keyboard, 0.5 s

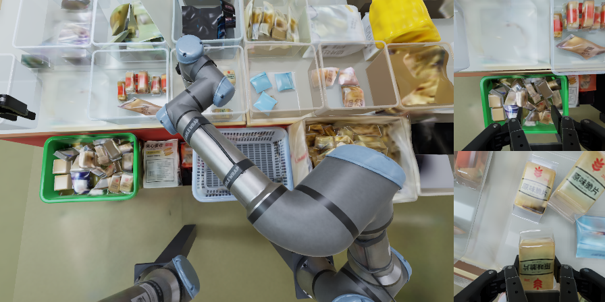R -105 697 335, -6 100 -2, 92 6 40, 49. L -559 456 176, 0 100 0, 100 0 6, 47. Camera 728, 3 98 17, 100 -3 0

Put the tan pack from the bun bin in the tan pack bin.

R> d1 f7 z8 L> x1
